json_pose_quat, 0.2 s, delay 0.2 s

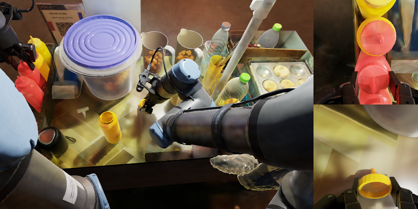R 465 41 23, 12 42 -90, 96 -27 0, 45. L 494 454 192, 0 0 -100, 10 -99 0, 46. Camera 56 24 743, 50 -4 -87, 2 -100 6
{"right": {"position": [0.465, 0.041, 0.023], "rotation": [0.136, -0.776, -0.590, -0.178], "gripper": 0.045}, "left": {"position": [0.494, 0.454, 0.192], "rotation": [0.000, -0.999, -0.052, -0.001], "gripper": 0.046}}

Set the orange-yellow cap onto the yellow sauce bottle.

{"right": {"gripper": 0.005}, "left": {"rotation": [0.000, -0.999, -0.052, 0.002], "gripper": 0.060}}
